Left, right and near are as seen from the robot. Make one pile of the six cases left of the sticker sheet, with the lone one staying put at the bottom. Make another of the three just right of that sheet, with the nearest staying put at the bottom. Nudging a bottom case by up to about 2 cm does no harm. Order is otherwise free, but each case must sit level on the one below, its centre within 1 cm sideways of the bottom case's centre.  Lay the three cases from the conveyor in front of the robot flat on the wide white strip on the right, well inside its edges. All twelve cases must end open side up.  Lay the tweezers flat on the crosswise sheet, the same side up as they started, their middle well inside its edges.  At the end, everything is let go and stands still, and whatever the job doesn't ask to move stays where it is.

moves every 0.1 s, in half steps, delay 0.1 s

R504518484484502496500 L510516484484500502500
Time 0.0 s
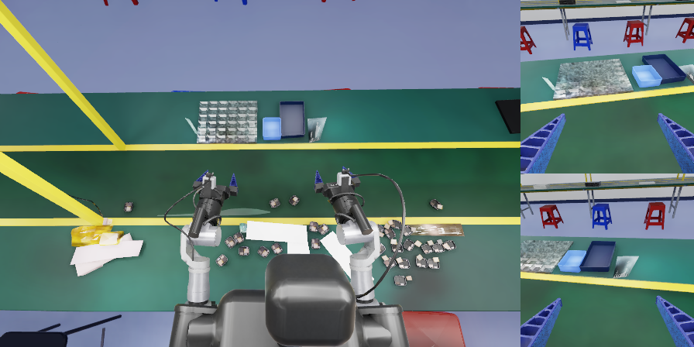C566 R561759371483524596599504516104e575757242 L454762371515525596599500485103e442759241

R509536470467504494500 L518532470468500505500
R510532466464506494500e529490528 L523528467465500505500e484494529
R510530466464506494500e545486534 L526526467465500505500e468488536
R506534464463504492500 L525530465463502509500
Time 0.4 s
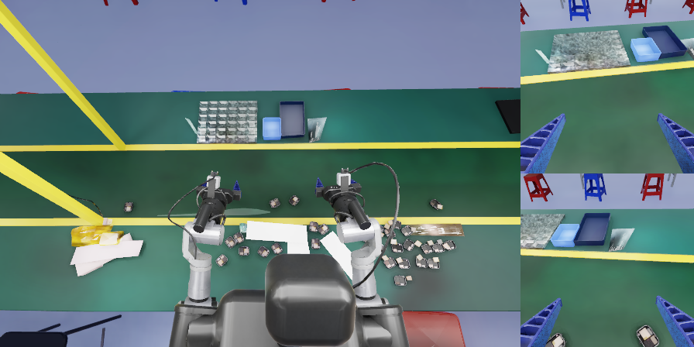C566 R563767365488546588599504511104e578756246 L457769365513547587599499485103e442758245

R505534466463504492500 L526528467463502507500
R508534466464504494500e529478547 L523528467465500505500e479480554
R509536467463504495500e534476549 L523530467463500507500e473476557
R511536469464504494500 L520532467465502508500
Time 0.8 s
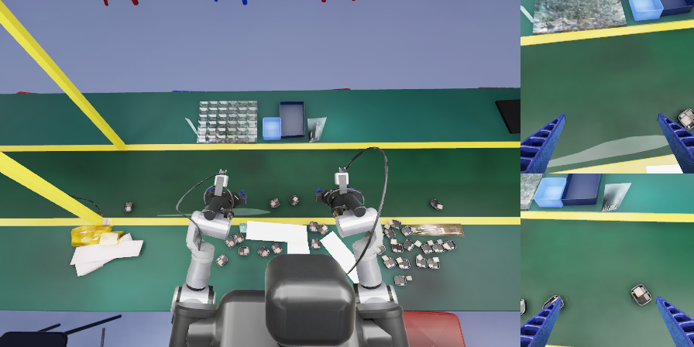C566 R565775357493569572600502507104e583753254 L462776357511570571599499486103e438755254

R505530474470504497500 L521524475472500504500
R507526479476502496500 L514520480477500503500
R504514490487500499500e522484518 L511512488487500502500e477482525
R503510491490502499500e526484513 L508510491490500502500e471480522
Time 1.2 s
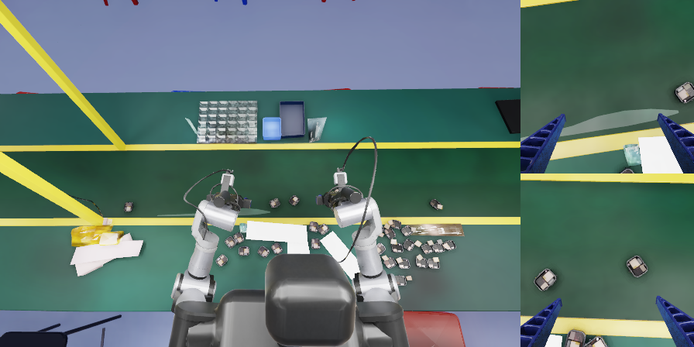C566 R566781352496582557600502505104e584750262 L466781351509582556599499486103e438752263

R505512489489502497500 L504512490487502505500
R501514487487500499500 L508512488487500502500
R503512489487500499500 L505510491490500502500
R504510490490502499500 L508510488490500502500e485484519
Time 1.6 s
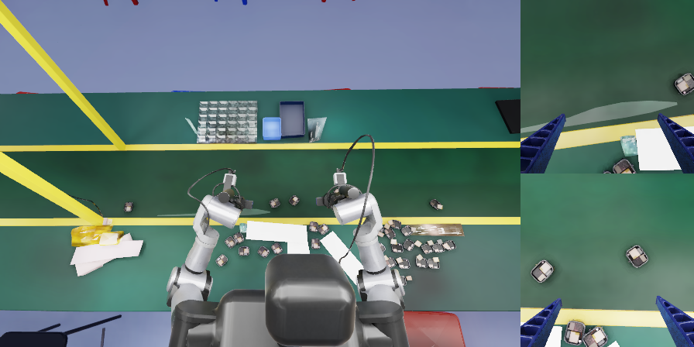C566 R567783350497586551600501504104e587747264 L466783350507586550599500485103e435749267

R504510490490502499500e520484514 L508510488489500500500e482482522
R504512490490502499500e524482515 L501510493490500504500
R506506497494500497500 L501506496
hold
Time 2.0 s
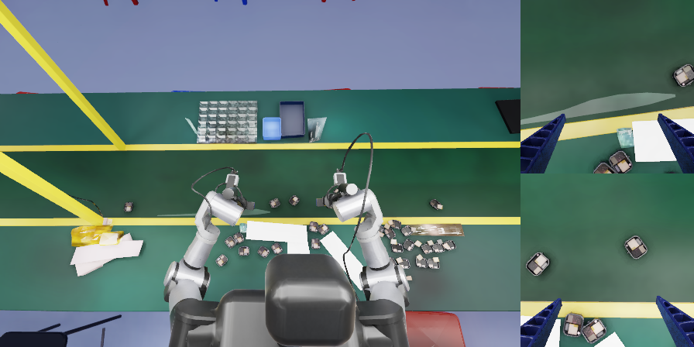C566 R567785348499589545600500502104e589745266 L468785348506590544599500485103e434747270

hold
hold
hold
R479506505499488499463 L504502476493498499460
R458510512497476500463 L507504452486494500460
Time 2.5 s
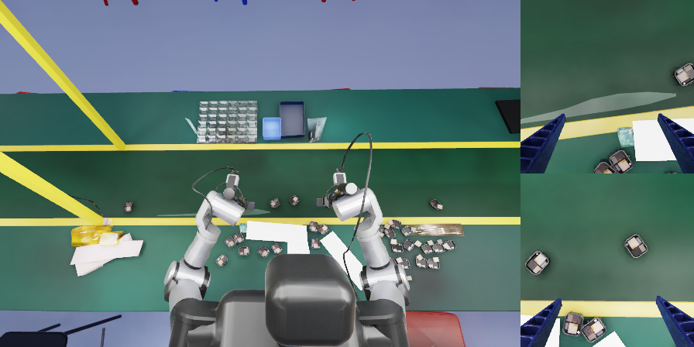C566 R567785348498590544600500504097e589745267 L467785347506590543599500486096e434747270

R449518515497474500476 L511512442486494500470
R449526515497474500495e501484523 L513522440487494502490e483500492
R448532514496472499500e501484523 L511530439484494502500e473494494
R458532515497474497500 L504532440483496503500
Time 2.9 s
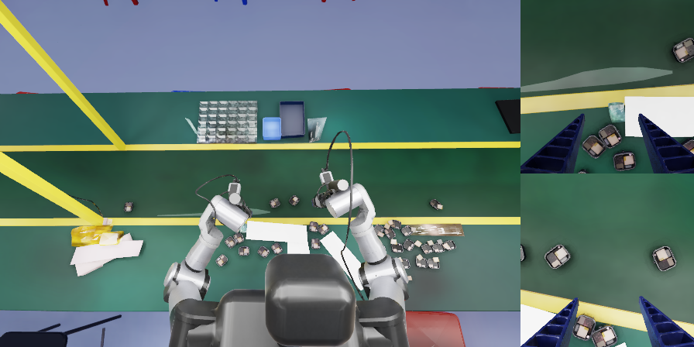C566 R557789351490591541597500523067e588743271 L470788335504594533600499492061e433748268

R452532513496474499500 L506532442484496502500
R452534513496474499500 L506534442486494503500
R452534515497474500500 L507536440484494502500e476492496
R455536512496474499500 L508536442484496502500e480494495
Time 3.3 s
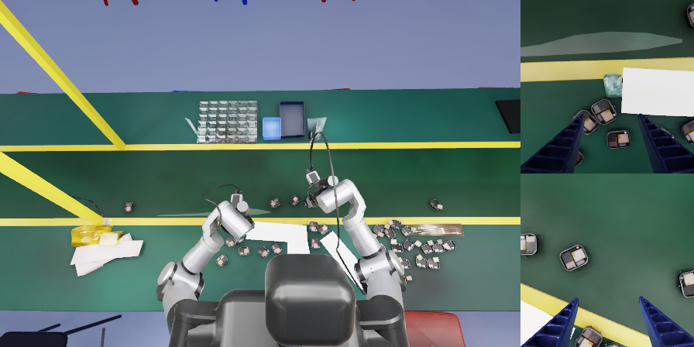C566 R547796354483592536591500542067e585741276 L472795323501597522600500496061e429747267

R455538512496474499500 L506536445484496502500
R455538512496474499500 L507536446484494499500
R475522506499484499500 L505524466490496499500
R478518506499488499500 L503522470492496500500e480486506
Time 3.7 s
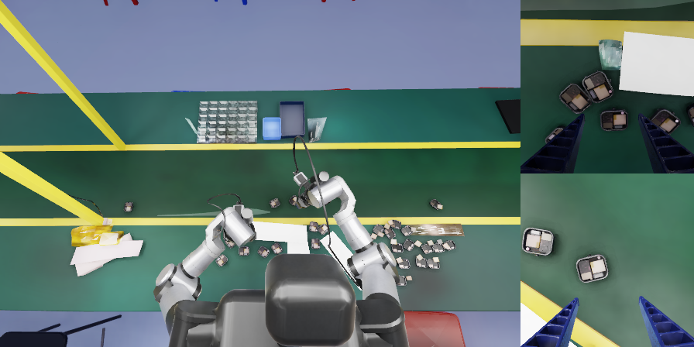C566 R539803356478593530581500558067e579739280 L473802313500599513600500500061e427747265

R473524508499484499500 L505526466492496500500e475482512
R472524506497484500500 L499526469490498502500
R486514503499492499500 L501514482494498500500
R489512503500494500500 L501514487494498500500
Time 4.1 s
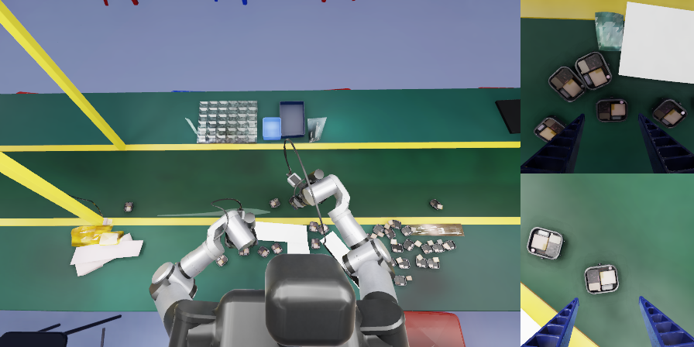C566 R534807358476593527575500566067e575737283 L474806307500600507600500503061e425745266

R487516505500490500500 L502518486e482480519
R489516503499492499500e496488513 L501518487494498500500e477474522
R489512503499494499500e497488511 L494514494
R494510503501494499500 L501512493497498500500
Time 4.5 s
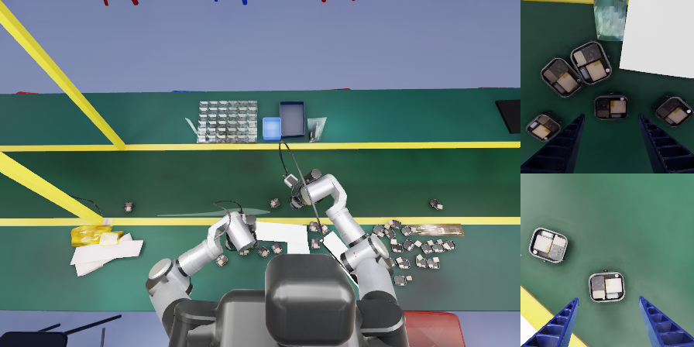C566 R532810358475594525571500570067e574736285 L475809304500600503600500504061e422743268

R493510502500494500500 L500514492496498499500e488484513
R490512502499494501500 L501514490e486480517
R492508503500496500500 L494510497497500503500
R496504502 L498504496
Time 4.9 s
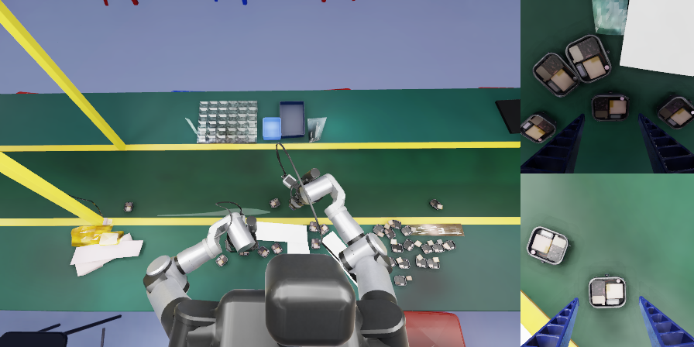C566 R531812359474594524568500573067e572735286 L475812302500600501600500505061e421741270

hold
hold
hold
R497506500 L500506500
R497514500 L500512500
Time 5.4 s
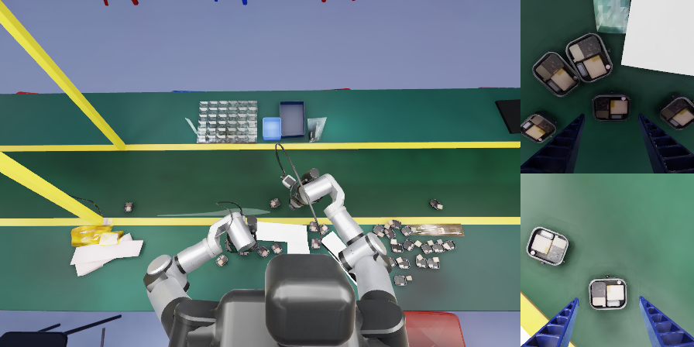C566 R530812359474594524568500573067e572735286 L475812302500600500600500505061e421740270

R499516499 L500516500
R501516499 L500516500e493488510
R500516500 L500514500e492486512
R500514500 L496512504
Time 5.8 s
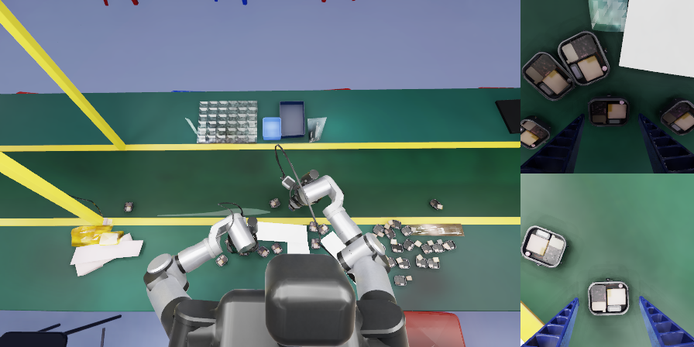C566 R530815359474594524568500573067e571735286 L475815302500600500600500505061e421740271

R499508499 L497508503
hold
Re503494506
Re503492506
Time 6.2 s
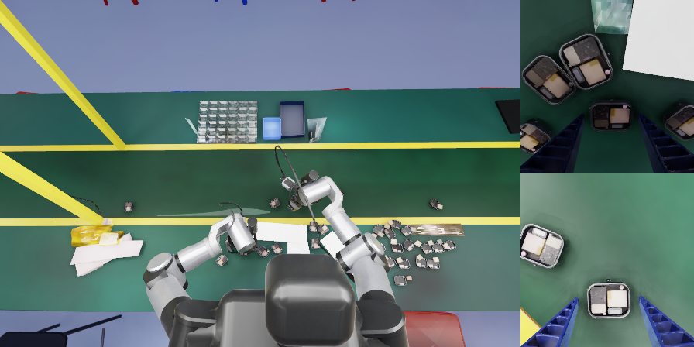C566 R530817359474594524568500573067e570735286 L475816302500600500600500505061e421739271

R503498503
hold
hold
hold
hold
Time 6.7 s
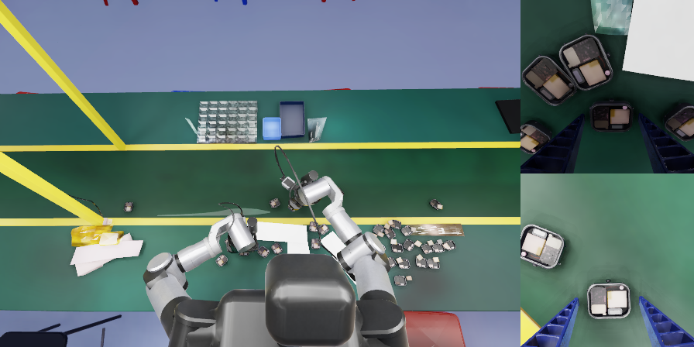C566 R530817359474594524568500574067e571734286 L475816303500600500600500505061e421739271

hold
hold
R500500500500500500460 L500500500500500500460
R500500500500500500460 L500500500500500500460
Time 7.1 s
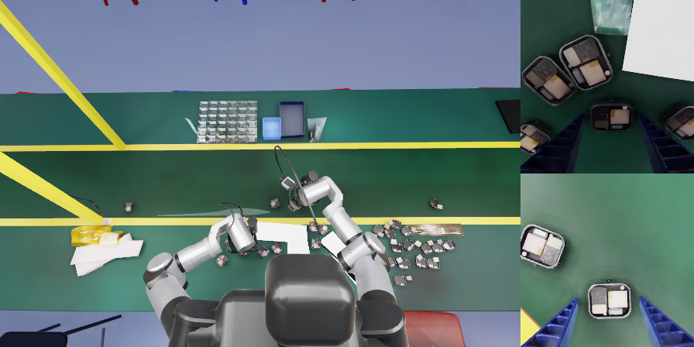C566 R530817359474594524568500574060e571734286 L475816303500600500600500505054e421739271

R500500500500500500460 L500500500500500500460
R500500500500500500460 L500500500500500500460
R500500500500500500460 L500500500500500500460
R500500500500500500460 L500500500500500500460
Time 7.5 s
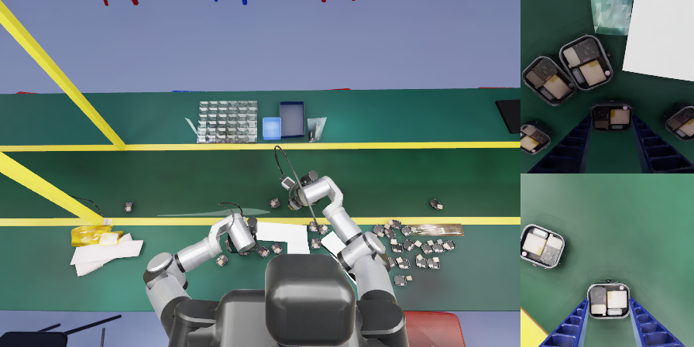C566 R530817359474594524568500574044e571734286 L475816303500600500600500505044e421739272

R500480500 L500480500
R500460500 L500460500
R514460483 L496462502501506499490
R527470463500502500490 L491478497501514499490
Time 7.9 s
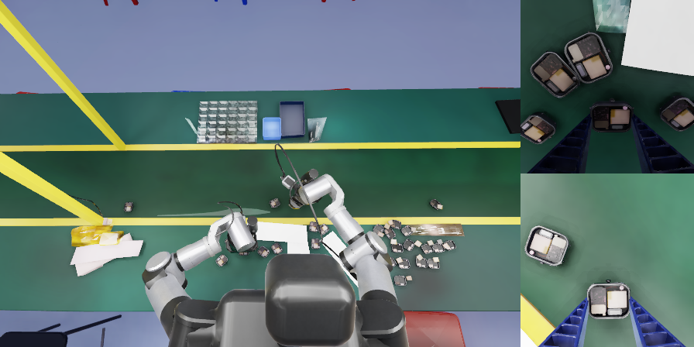C566 R531812358475594524568500573044e574734286 L475812302500600500600500504044e420738272

R537484450 L486488495500516500490e476470513
R535488448501502501490 L484492493500516500490e475466515
R540492447 L482494496501516501490
R540494447500504500490 L484496490500518500490
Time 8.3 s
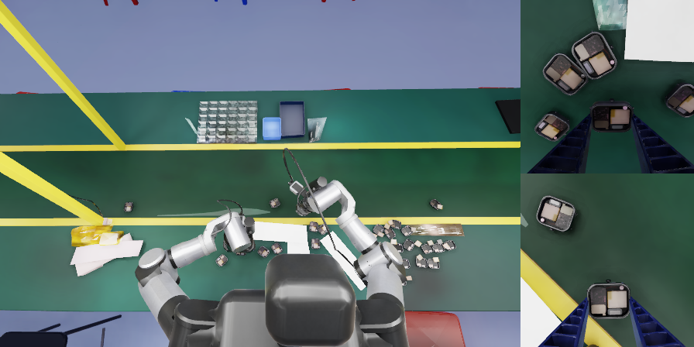C566 R538808349475594524570500572044e585738278 L472810302500600500600500493044e416733274

R538494448 L484496490500516500490
R537494447500502500490 L483496492500516500490
R540496447500504500490 L484496490499516499490e482478502
R540496447 L481498491500516500490e482476502
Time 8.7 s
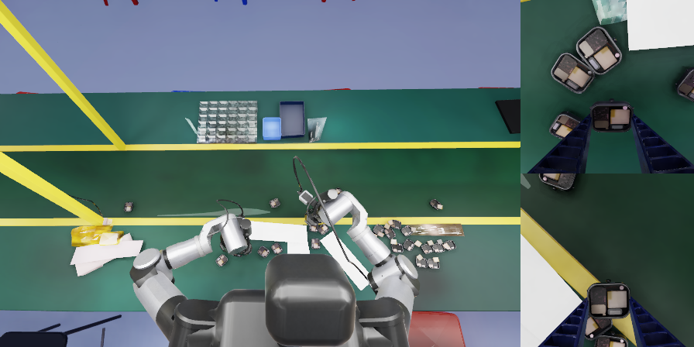C566 R547807338476594525571500570044e595740269 L468809300500600500598500481044e412730273

R540498447499504501490 L481498493501518501490
R540498447 L483498492500518500490
R541498445500504500490 L484498493500516500490
R540498447 L484498490500516500490
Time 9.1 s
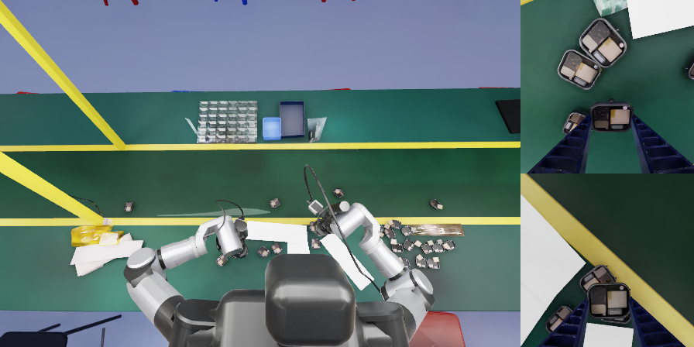C566 R555807327476594525573500568044e604740258 L465809299500600501595500469044e409727273

R538498448500502500490 L483500489499516499490
R540500447500504500490 L481500491497516500490
R540500447 L481500491499516501490
R540502447500504500490 L484500490500516500490
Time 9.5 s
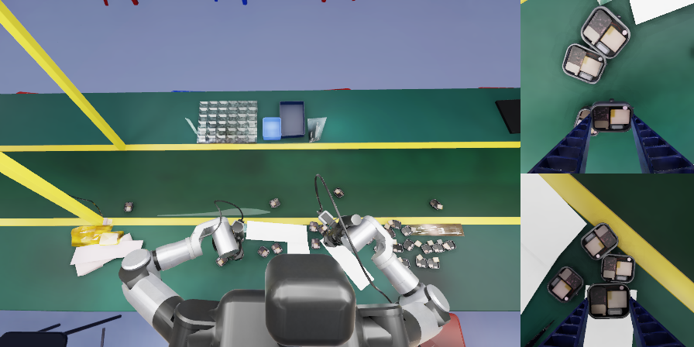C566 R563807316477594526575500566044e611738247 L461809297500600500591500457044e406725272

R541502448 L483500489500516500490
R540504447500504500490 L481500491500516500490
R541504448 L483500492500516500490
R541504445500504500490 L483502492500516500490
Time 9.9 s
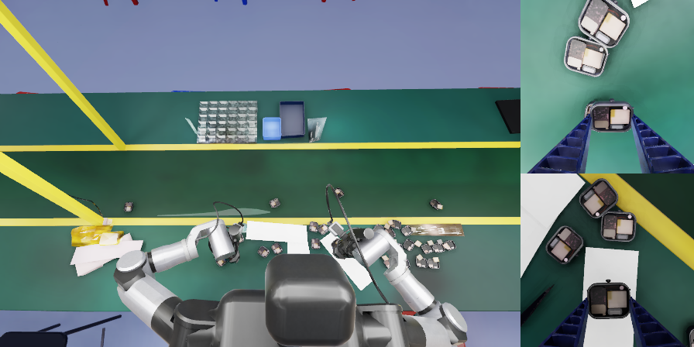C566 R572808306478594526576500564044e617734234 L458809296500600500585500447044e403722270

R543506447 L483502489500516500490
R540508447500504500490 L481502491500516500490
R541508448 L484504490500516500490
R537508452500504500490 L484504490500514500490
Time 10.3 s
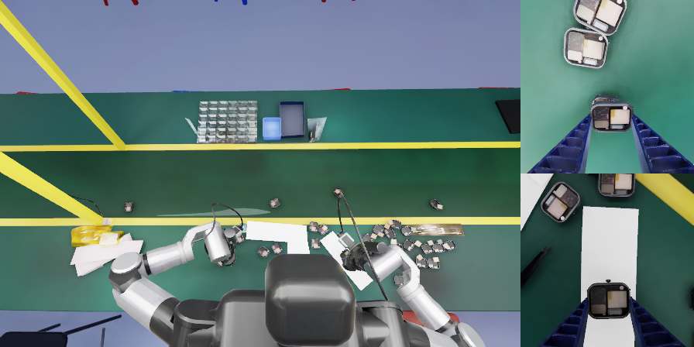C566 R580809295478594527578500562044e621727222 L454809295500600500578500437044e401720269

R526506467 L490502493499510501490
R519508474 L491504495499508501490
R518510478 L494506497500508500490
R519512477499502499490 L493506499500506500490
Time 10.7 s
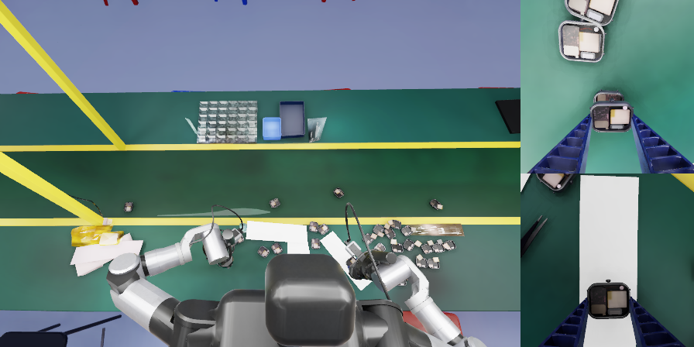C566 R585811288478594528579500562044e622722214 L452810294500600500572500430044e400719268

R518510481 L491504497500506500490
R514508486 L493504496
R510504493 L496502496
R506508497 L500504497
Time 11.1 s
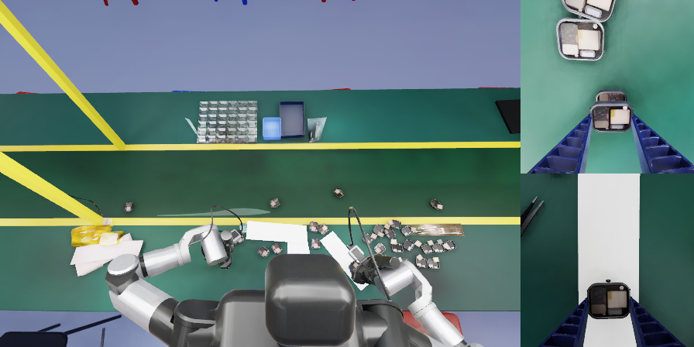C566 R587812285479594527579500561044e622721212 L451811293500600500570500429044e399719267

R503512500 L499508499
R501516499 L499510499
R501516499 L500510497
R500510500 L501506499
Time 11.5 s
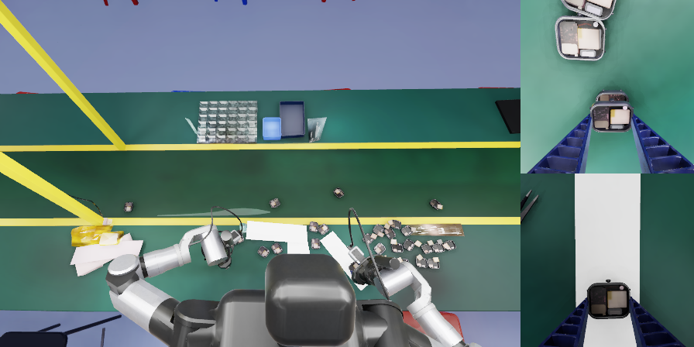C566 R588815285479594527579500561044e621722212 L451813293500600501570500429044e399719267

R500502500
hold
hold
hold
R501500499500502500516 L501500499500500500517
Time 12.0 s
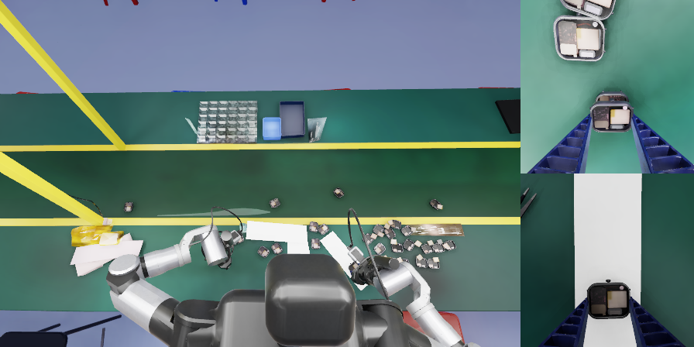C566 R587815285479594527579500561044e621722212 L451813293500600500570500429044e400719267

R501498499500502500516 L501498499500500500517
R500476500500500500514 L501476499500500500515
R500458500 L501456499
R484462499497512497500 L521458509501498501500
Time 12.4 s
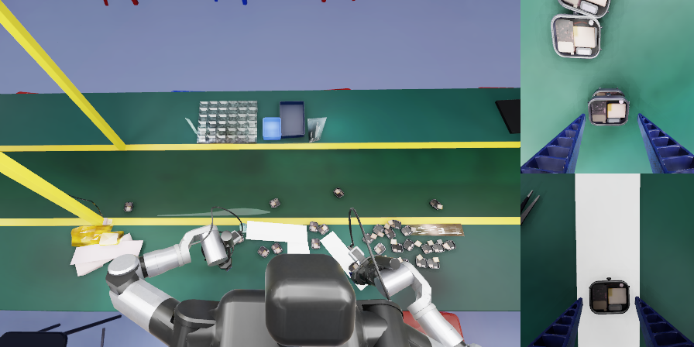C566 R588813285479594527580500560058e621722212 L451810293500600500570500429059e400719268

R467474494491524495500 L544468512500496500500
R448484494490524496500 L564478514500496497500
R445490494490524493500 L565488515501494499500
R443496493489524495500 L565496515501494501500
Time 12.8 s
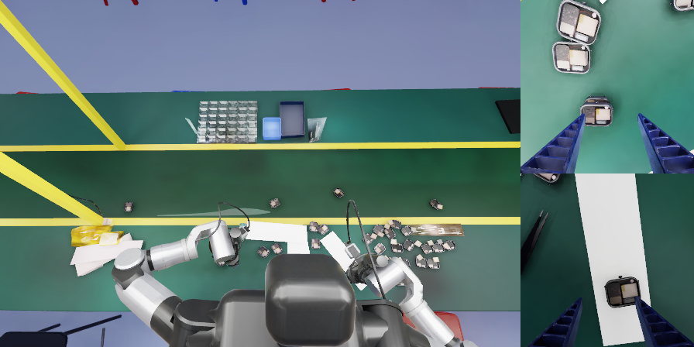C566 R582808283488596524589500546058e618727214 L461805295501600500572499431059e404721273

R442498494489524497500 L563500515501494501500
R446500493489526497500 L564502517500494500500
R445500491489524497500 L563504515500494500500
R446504493489524497500 L563508515501494501500
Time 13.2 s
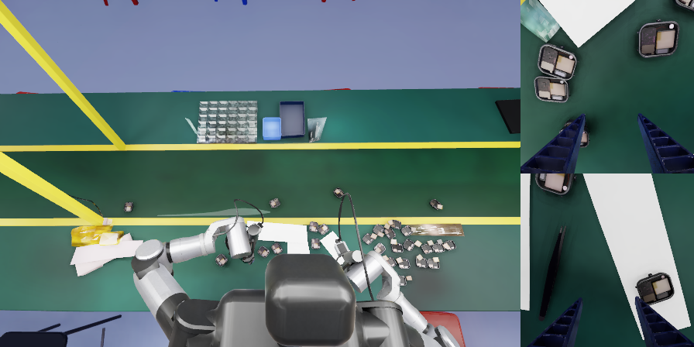C566 R571808281495599516596500527058e611739222 L474805297501600500575499434059e415727279

R448506494489524497500e470532555 L561510514501492501500
R469504495493514499500e500506544 L536506509
R476504496493510499500 L527506509e527492521
R473508494492516500500 L533510509500496500500e532492525
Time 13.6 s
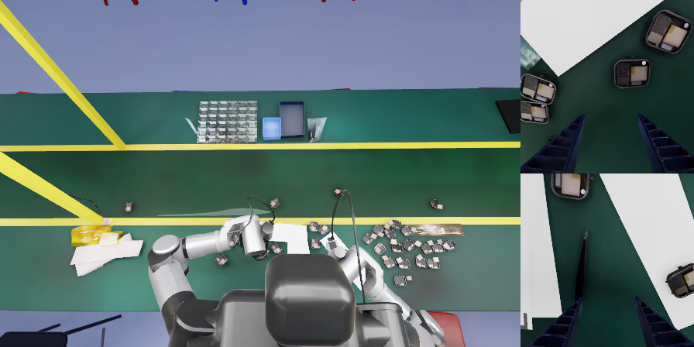C566 R563809280499599510599500513058e605745231 L485807299500600500578500437059e425730284

R469508495492516500500e490508534 L538508509
R484506496496510499500e511492535 L521506507
R490506499497506497500 L514508505501496501500
R487508496494508500500 L513512504
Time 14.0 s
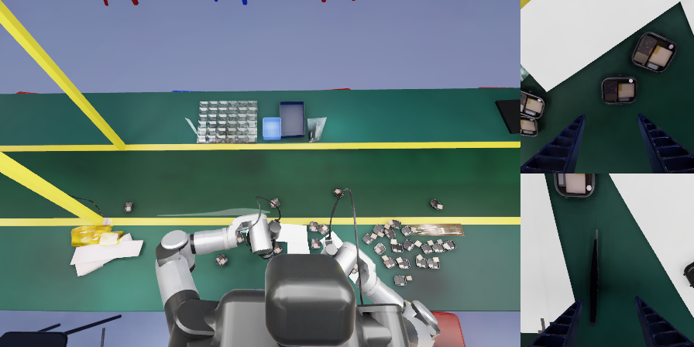C566 R558810279500600505600500503058e604746237 L491808301500600500579500439059e431730287

R486508498496508502500e506494525 L513512504
R491508497497508500500e516486529 L510510504500498500500e513494510
R493508499496504499500 L510510504e512492511
R490508499496506499500 L510508504
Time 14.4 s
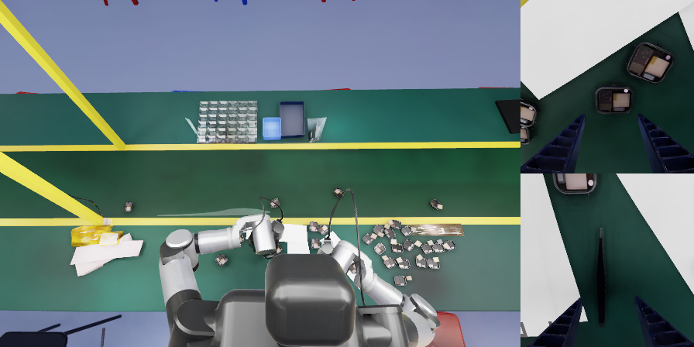C566 R556811278500600503600500498058e605745241 L493811301500600500580500440059e433730288

R490506499497506500500e509490525 L510508504500498500500
R494504497e519482529 L507506504
L503504503
hold
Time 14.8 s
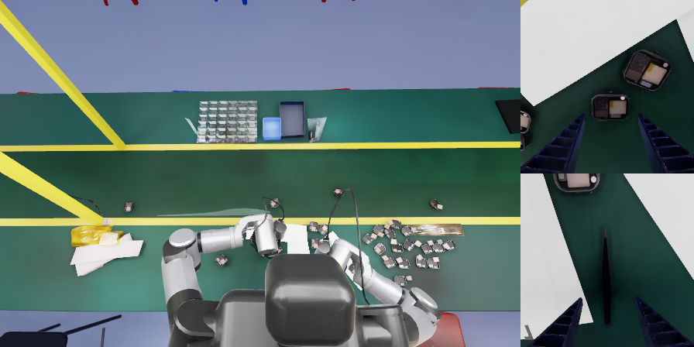C566 R555812278500600501600500495058e606744245 L495812301500600500580500440059e435731288

hold
hold
R497508497500500500472 L499506501
R494514494500500500472 L499510501
